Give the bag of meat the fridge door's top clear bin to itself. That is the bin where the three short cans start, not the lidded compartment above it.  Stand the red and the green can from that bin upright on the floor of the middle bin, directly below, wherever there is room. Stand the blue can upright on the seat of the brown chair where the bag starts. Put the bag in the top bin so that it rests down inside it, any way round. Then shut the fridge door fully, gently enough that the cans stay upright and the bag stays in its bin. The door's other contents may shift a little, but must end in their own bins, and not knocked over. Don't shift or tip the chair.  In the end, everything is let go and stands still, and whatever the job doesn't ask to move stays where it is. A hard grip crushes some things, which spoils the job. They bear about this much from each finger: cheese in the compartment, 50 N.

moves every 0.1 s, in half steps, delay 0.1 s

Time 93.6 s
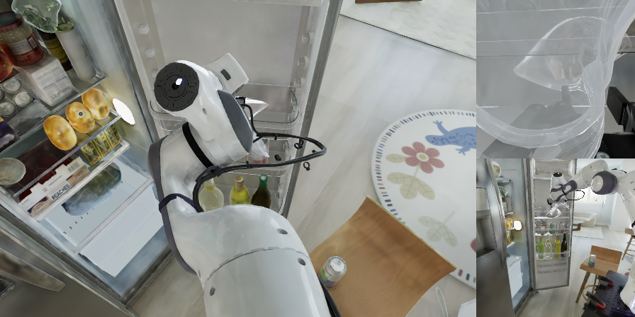C552 R487631395513570570402500518044e514591236

R534426436494502500500
R567442436488504502500
R615468446482504502500
R649488453478504503500
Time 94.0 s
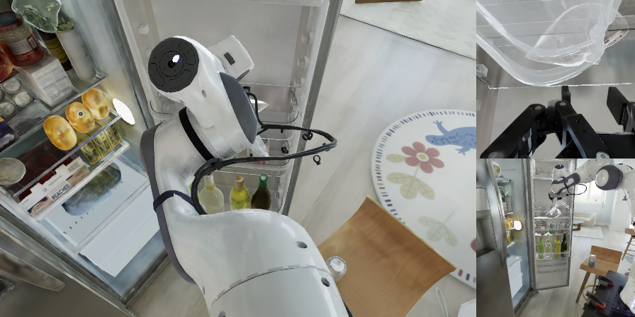C552 R493620389515573567402500522044e518587232

R651498461478504503500
R638502465480502504500
R594504467484500503500
R560504470487498504500
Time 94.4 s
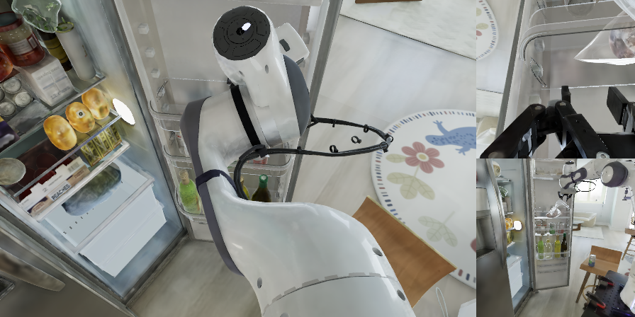C552 R517618386517579560404501527044e523584230

R524506475490496503500
R504504480494496502500
R494504483496494501500
R493502485
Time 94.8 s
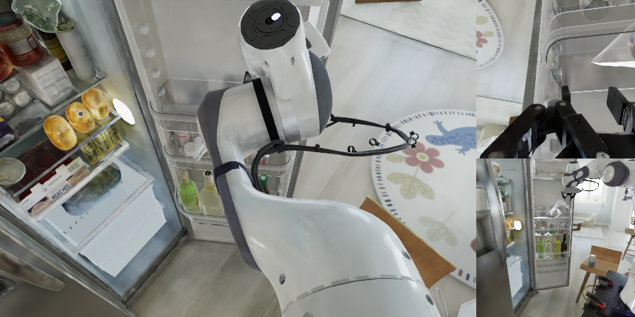C552 R521619385517580557404501527044e525584230

R493502485
R493502485
R496502487
R498502488
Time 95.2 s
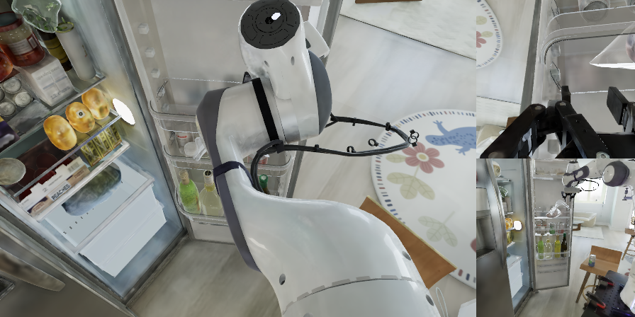C552 R520619384516581557403501525044e525583229

R501502489
R502502493
hold
hold
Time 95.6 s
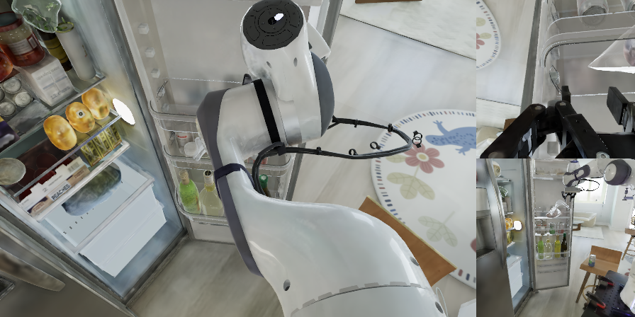C552 R520619382515581556403501525044e526583228

R501500504
R500500506
R500500506
R500500506
R500498506
R500498506
R500498506
R500498506
R500498506
R500498506
R499498504
R499500504
R499500504
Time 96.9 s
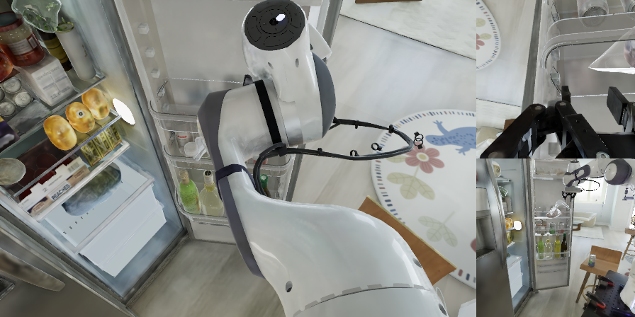C552 R520619382515581556403500525044e526582228

R499500504
hold
R501518516496502501460
R504534530492504502460
R509566558484506503460
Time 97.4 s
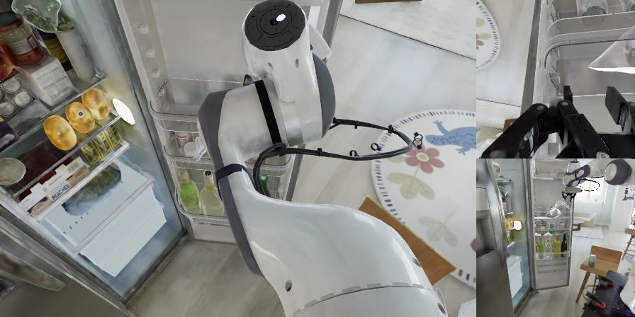C552 R520620383514582556403499525031e526585231

R514594582478506503469
R514612582478506503478
R510620577482506502487
R505610553487504500500
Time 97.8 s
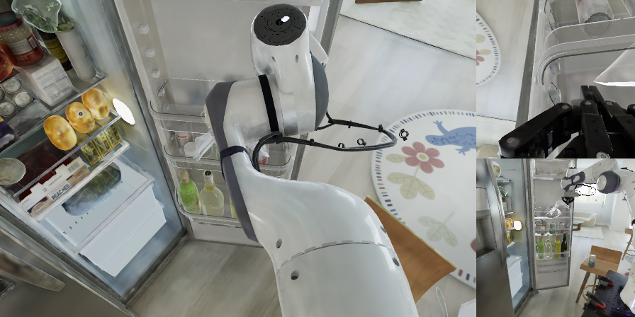C552 R523636393513587548404499528000e525594241

R497594528493502498500
R492560502
R489530485
R490510470
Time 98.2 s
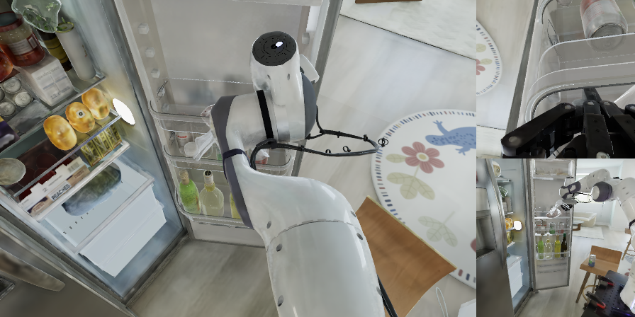C552 R523649397514588545404500528000e524601247

R493500458
R491494446498506501500
R491492440498510501500
R488492432497514499500
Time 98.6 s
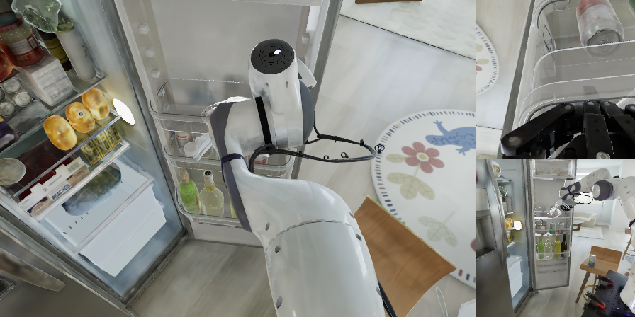C552 R521650395512588546404499528000e523598245

R489494428497518497500
R483498417496520495500
R480502406496524495500
R470506390493526498500
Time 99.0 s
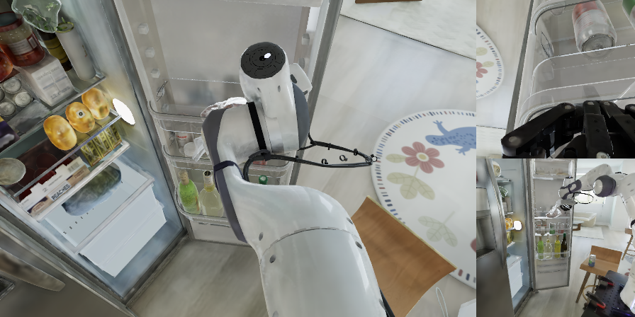C552 R518648391516587547406499535000e522594241

R462510378493528498500
R453512370492530501500
R450514367491532499500
R447514366489532499500
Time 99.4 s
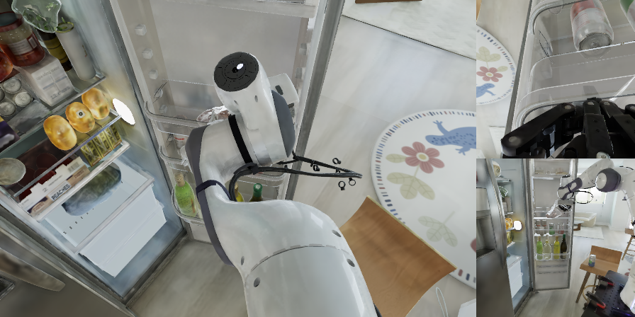C552 R512647381522586545411498546000e519588234

R447516366489532499500
R446516368489534499500
R445516371491534499500
R442514376491534499500
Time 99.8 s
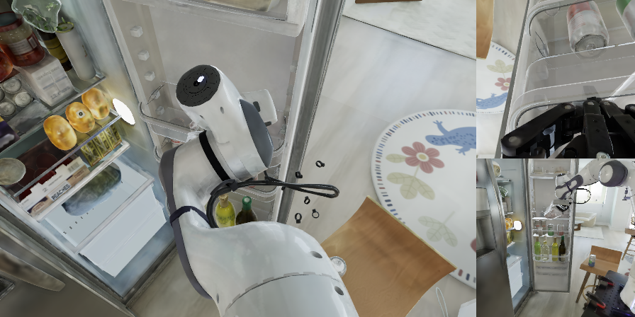C552 R503648369527587541419498558000e517584227

R442514380493534498500
R440514387493534498500
R439514392493534498500
R439514398494534496500
